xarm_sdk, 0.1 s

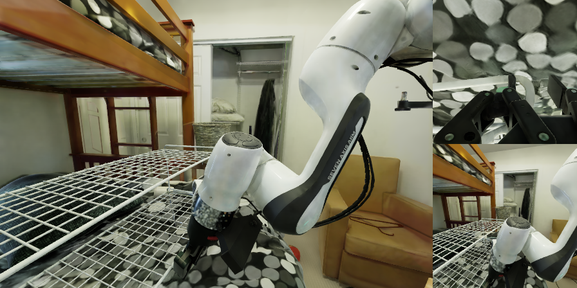R 407 399 147, 30 19 -94, -51 86 1, 42. Camera 71 528 514, 84 -51 -18, -51 -86 1
arm.set_servo_cartesian([407.0, 399.3, 147.0, 179.2, 20.5, -149.7])
arm.set_gripper_position(408)

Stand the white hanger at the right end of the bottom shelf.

arm.set_servo_cartesian([407.6, 397.9, 148.3, 179.7, 20.6, -149.5])
arm.set_gripper_position(406)
